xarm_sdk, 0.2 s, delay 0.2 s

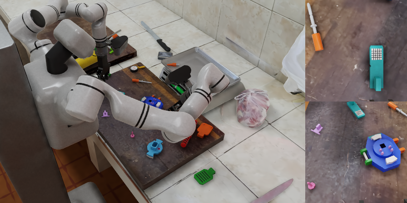R 347 -149 131, -7 54 -84, 99 12 -1, 62. L 247 209 104, -1 1 -100, -84 -54 0, 24. Camera -221 -833 1010, 42 60 -68, 82 -58 0
right.set_servo_cartesian([346.6, -149.3, 130.7, -179.3, -33.3, 96.2])
right.set_gripper_position(850)
left.set_servo_cartesian([247.1, 208.8, 104.4, 179.9, 0.8, -57.3])
left.set_gripper_position(327)

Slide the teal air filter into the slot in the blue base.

right.set_servo_cartesian([361.7, -105.9, 103.9, -179.2, -35.5, 98.2])
left.set_servo_cartesian([246.0, 202.1, 101.3, 180.3, 0.8, -57.8])
left.set_gripper_position(317)
